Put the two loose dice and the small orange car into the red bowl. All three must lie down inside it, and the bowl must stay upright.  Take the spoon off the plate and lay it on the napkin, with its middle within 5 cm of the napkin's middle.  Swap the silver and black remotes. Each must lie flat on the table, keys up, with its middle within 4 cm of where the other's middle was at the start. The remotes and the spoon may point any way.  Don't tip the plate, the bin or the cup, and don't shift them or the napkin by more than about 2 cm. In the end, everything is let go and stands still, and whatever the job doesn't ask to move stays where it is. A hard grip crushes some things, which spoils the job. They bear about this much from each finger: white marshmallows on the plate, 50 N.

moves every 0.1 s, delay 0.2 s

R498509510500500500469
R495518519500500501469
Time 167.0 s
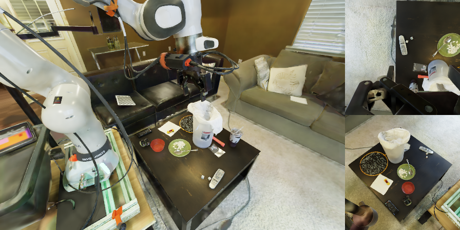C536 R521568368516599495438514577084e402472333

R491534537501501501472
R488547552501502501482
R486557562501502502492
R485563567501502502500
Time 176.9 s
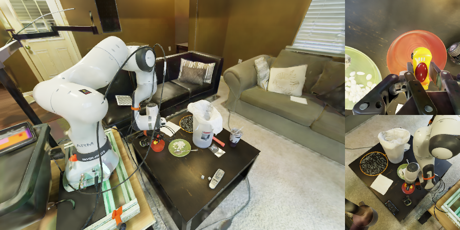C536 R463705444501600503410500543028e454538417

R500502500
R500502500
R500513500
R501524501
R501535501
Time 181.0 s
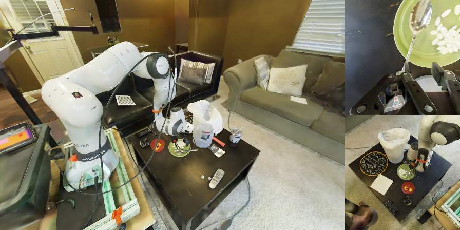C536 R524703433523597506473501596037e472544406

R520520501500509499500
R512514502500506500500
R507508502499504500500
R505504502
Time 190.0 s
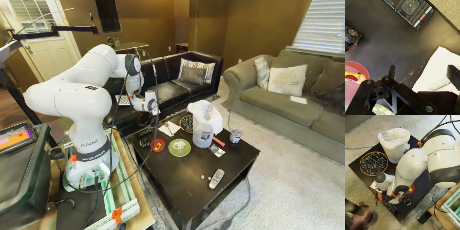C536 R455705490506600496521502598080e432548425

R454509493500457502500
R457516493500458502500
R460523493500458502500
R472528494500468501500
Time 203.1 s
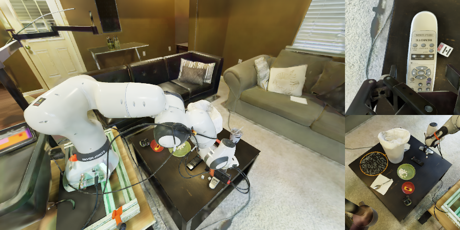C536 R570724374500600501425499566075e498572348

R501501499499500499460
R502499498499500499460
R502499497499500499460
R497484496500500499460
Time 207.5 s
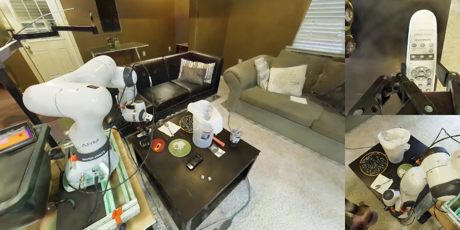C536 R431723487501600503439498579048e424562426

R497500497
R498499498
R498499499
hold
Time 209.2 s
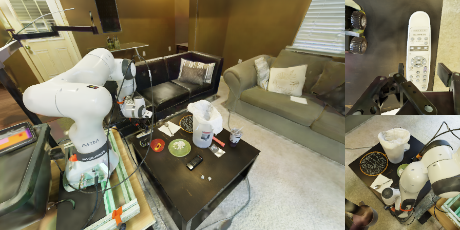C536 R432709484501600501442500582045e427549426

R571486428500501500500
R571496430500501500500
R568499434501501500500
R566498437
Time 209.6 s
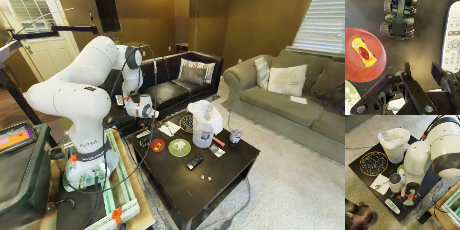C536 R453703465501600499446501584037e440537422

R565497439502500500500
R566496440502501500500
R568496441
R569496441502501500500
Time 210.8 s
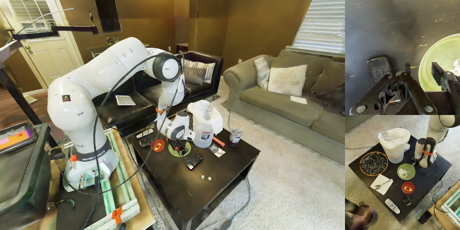C536 R517704409501600499455501589037e487537387

R568501445
R567508446502501500500
R566515448
R558527457502500500500
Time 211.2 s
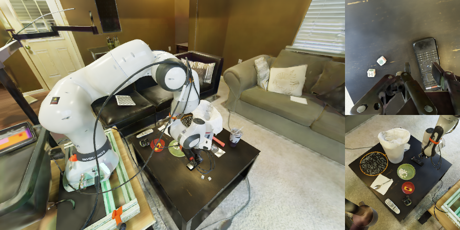C536 R536703392501600499458501591037e494538371

R550537466502500500500
R536540480
R525540490
R515531499
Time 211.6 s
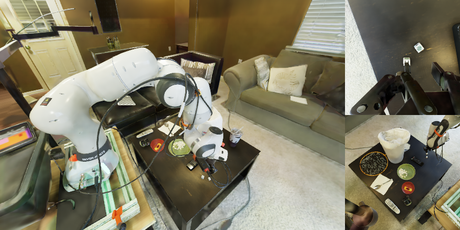C536 R554707375499600499461501592037e499545358

R509522503
R506514504
R505509503
R503507501
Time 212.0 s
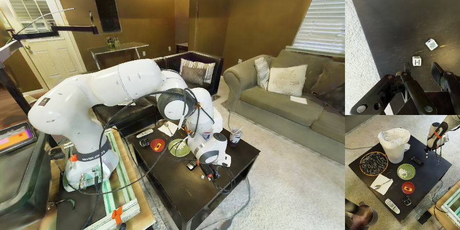C536 R557713374500600500461500592037e500552355

R501505500
R500503499
hold
hold
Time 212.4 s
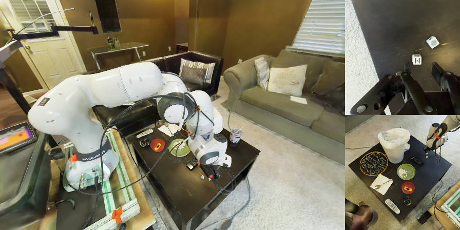C536 R558715375500600500459500591037e500555355

R499498501
R499498501
R499498500
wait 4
R499507500
R499516500
R500523500
R502529500
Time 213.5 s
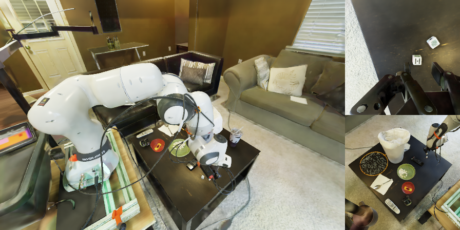C536 R557715375500600501459499591037e500556354

R503527500
R503523500
R503516500
R504510500
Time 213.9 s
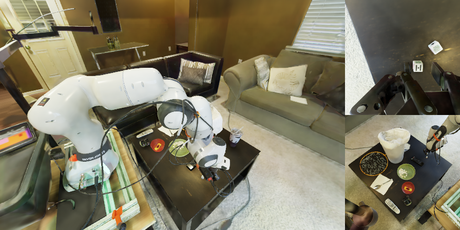C536 R556721374500600501459499591037e499560354

R505507500
R505506501
R504505500
R502505500
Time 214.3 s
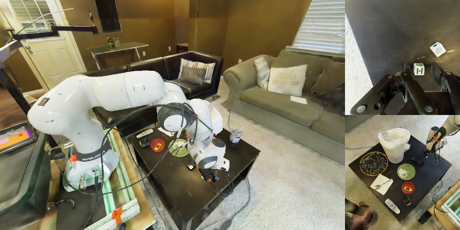C536 R556723374500600501460499591037e499563354

R501504500500499500464
R501504500500499500464
R501504500500499500467
R500503500500500500477
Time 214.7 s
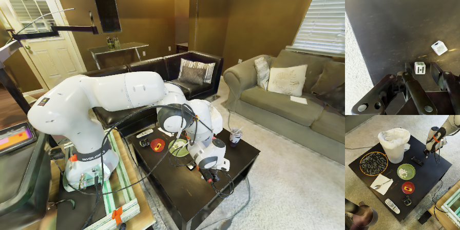C536 R557723374500600501459499591023e499563354

R500501500500500500485
R499501500500500500485
R495485499500500500485
R491469499
R477442504500505500490
R463416509500509500490
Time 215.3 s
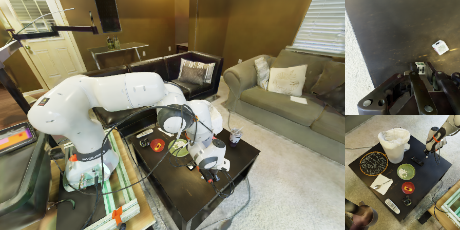C536 R557723374501600501459499591016e499562355

R443419525499516501490
R427431538498521502490
R415454548498524502490
R412473552497525501490
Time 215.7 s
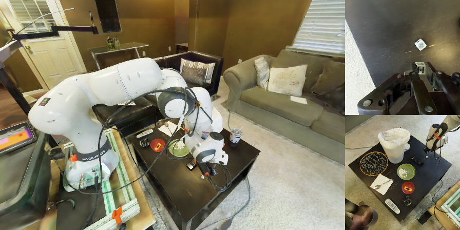C536 R549708382501600503468498595016e498548361

R413483551497525500490
R417487548497526499490
R421487547498526498490
R425486546498527498490
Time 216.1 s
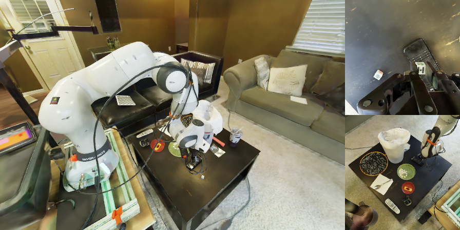C536 R524706402498600502490498600016e491539379

R426486546498527498490
R427486549498527498490
R426487551498526498490
R427489551499525498490
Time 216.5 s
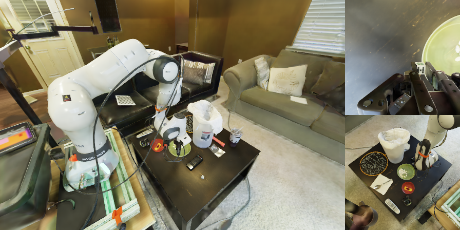C536 R503707417499600501512499599016e481539395

R435493547499523498490
R443497542499521497490
R461511529499515497490
R474524520499510497490
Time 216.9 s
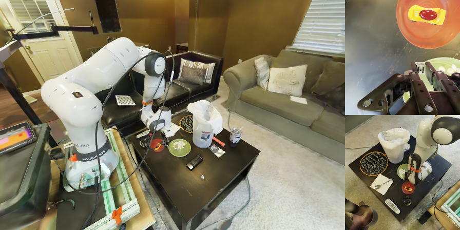C536 R478706437498600500535500594016e464539411

R491532507500506498490
R503536499500505498490
R508530494500504498490
R507522494500504498490
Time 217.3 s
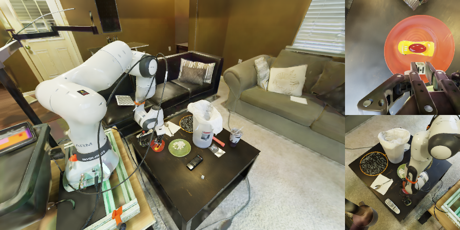C536 R469714443499600500540501592016e456545417

R507511496501504497490
R507503498501503497490
R507498498501503497490
R506495498501503498490
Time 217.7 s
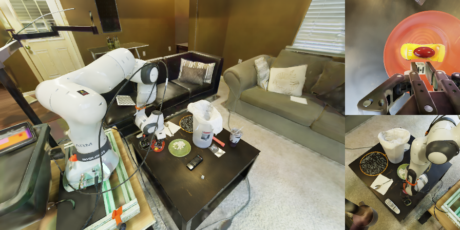C536 R469720442499600499541501591016e456552418

R506494498500503498490
R506494497500503498490
R505495497500503498490
R503495497
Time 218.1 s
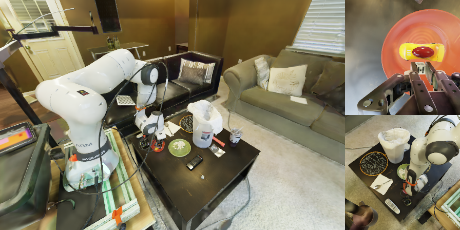C536 R470721442500600500542500591016e456553418

R501495497
R499496496
R499496497
R499496498
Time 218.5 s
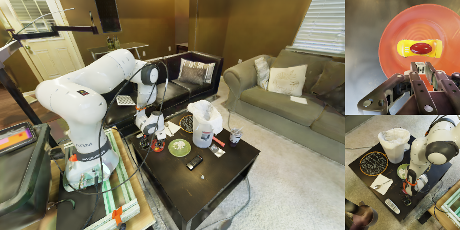C536 R471721442501600500543499590016e456553418

R499496499
R499496500
R499497500
hold
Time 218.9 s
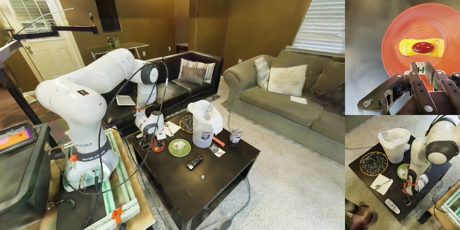C536 R471720441501600500544499590016e456552418

hold
hold
hold
hold
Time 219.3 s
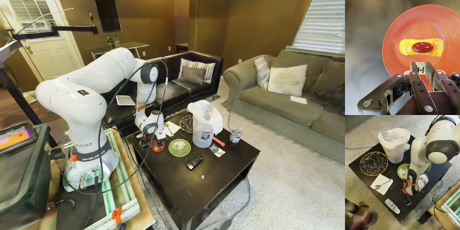C536 R471719441501600500543500590016e456551418

hold
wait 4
R500501501500500501514
R500501501500500501508
R498486498500500501508
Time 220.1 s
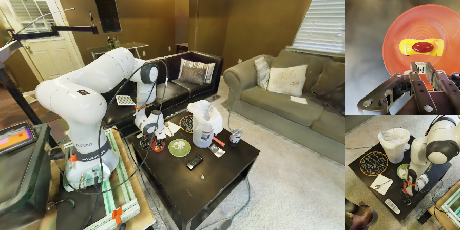C536 R471719441501600500543500590016e455551418

R497472495
R498448492
R499428490500499501500
R523436483500487501540
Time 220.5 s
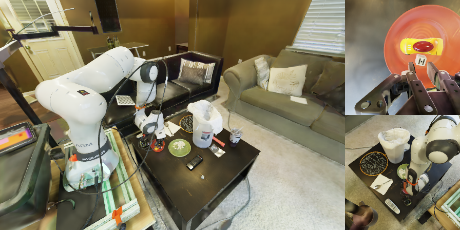C536 R471716441501600500543500590023e456546417

R547450475500475501540
R566471463500466502540
R577487455500461502540
R579496451500460502535
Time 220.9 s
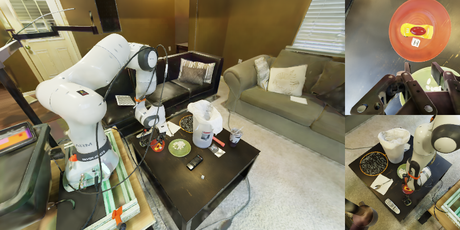C536 R481700437503600500527499596045e461534412

R577499453500459502526
R575503459500458502517
R576506465501457502508
R574516468501458502500
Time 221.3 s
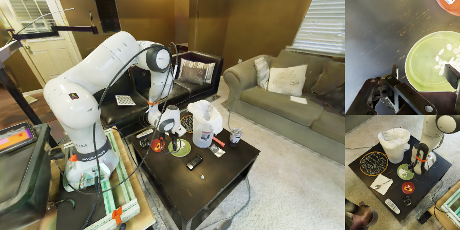C536 R502699422502600499494501600077e475532400

R573526469502459501500
R561539477502463501500
R549548485503467501500
R534547495503476501500
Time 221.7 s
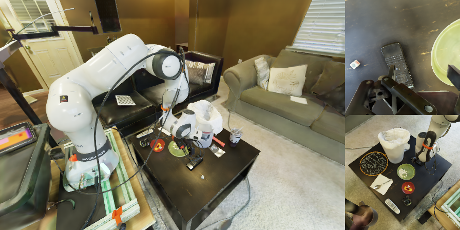C536 R526701407501600498451502587081e488536385

R525542501503484501500
R516530506503490500500
R511520509503494500500
R508512509503495500500
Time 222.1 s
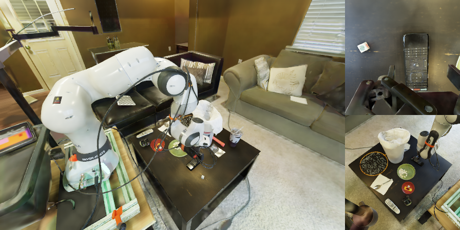C536 R534711403500600498437502577081e493545378

R506508508503496500500
R505506506502497500500
R505506505502497500500
R504506504502498500500
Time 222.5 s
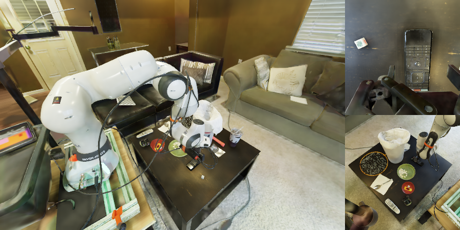C536 R535713404500600499435501576081e493548378

R502505502
R501504501
hold
hold
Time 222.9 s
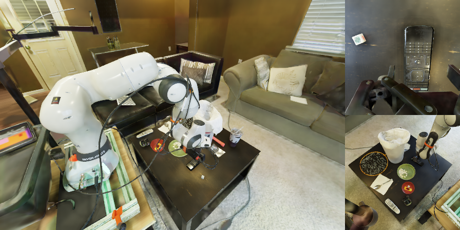C536 R536714405500600500434500575081e494550376

R500499502
R499498501
hold
hold
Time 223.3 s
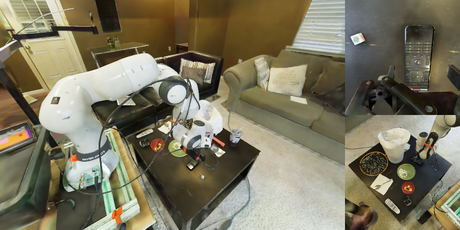C536 R536715405500600501434500575081e494551376

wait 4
R501508500
R502518501
R503526501500499500500
R505532502
R504530501
R503526501
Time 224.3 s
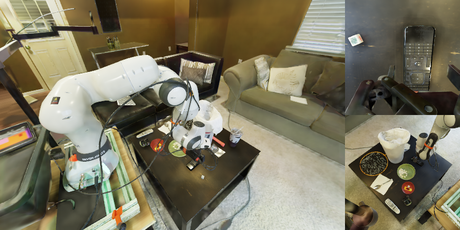C536 R536718405500600501434500575081e494554376

R503517501
R504511501
R505507501
R504505501
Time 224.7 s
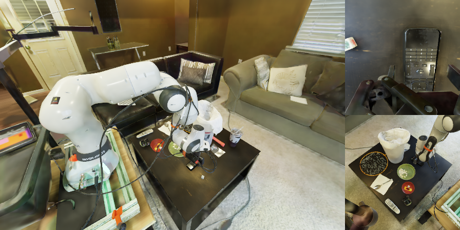C536 R535723405500600501433499575081e494559376

R503505501
R503504500
R502504500500500500460
R501504500500500500460
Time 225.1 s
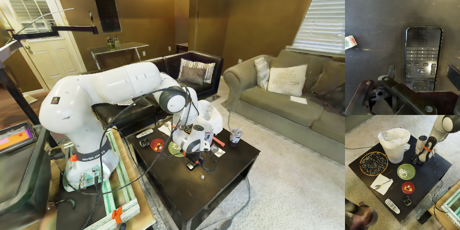C536 R536724405500600501433500574081e494560376

R501503500500500500460
R500501500500500500460
R500499500500500500460
R500499499500500501460
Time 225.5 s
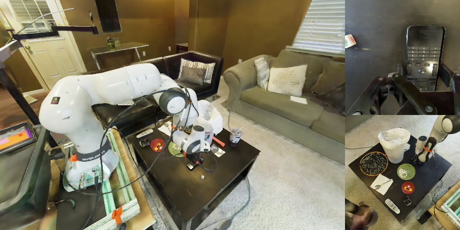C536 R536725406501600501433500574053e494561376

R498486498500500501460
R496474498500501500460
R506461489500499500490
R515449480
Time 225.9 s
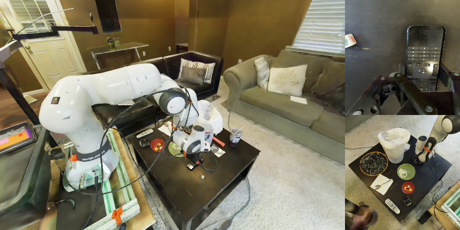C536 R537724406501600501433500574053e494560375

R533453461500496501490
R545462444499494502490
R549474437500493502490
R551485438501492501490
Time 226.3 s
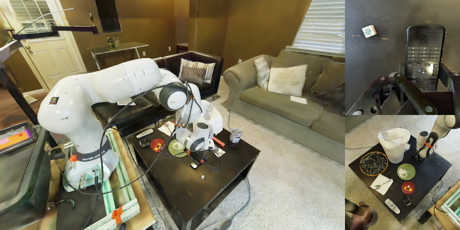C536 R546715398501600500431501572053e496554369

R549495448501493501490
R548502458501494500490
R540514473502496500490
R532525482502498499490
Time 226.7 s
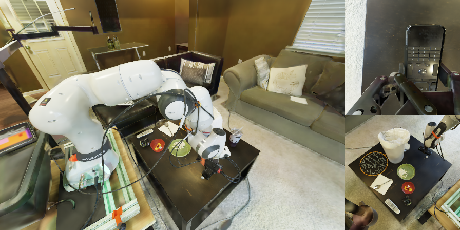C536 R562711378500600499426500567053e499555356

R520532493
R512535499
R505530503
R502523503
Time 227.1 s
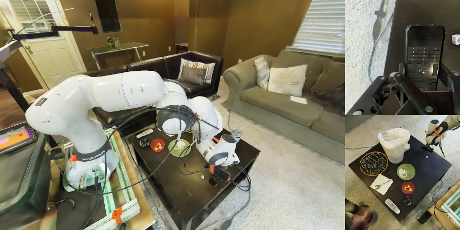C536 R568718372499600500425500566053e499563351

R503512503
R505505502
R506500503
R506498503
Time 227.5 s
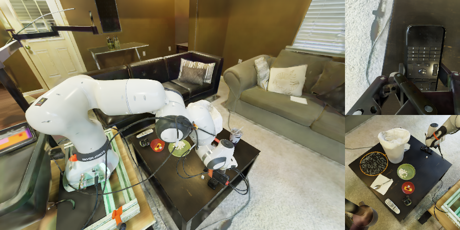C536 R567724372499600500425500566053e498570350

R504498503
R503498503
R501499503
hold
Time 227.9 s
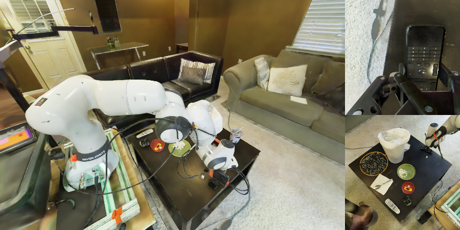C536 R568723373500600500425500566053e498570351

hold
hold
hold
hold
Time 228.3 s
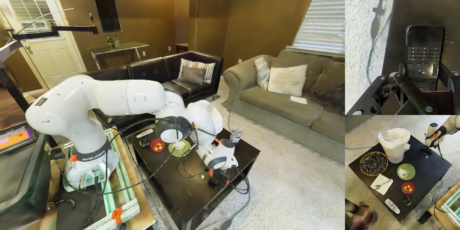C536 R569723373500600501425500566053e498570351

hold
R500500500500499500520
R500499500500499500520
R496483499500500500520
R492466498500500500512
R469450501500495500467
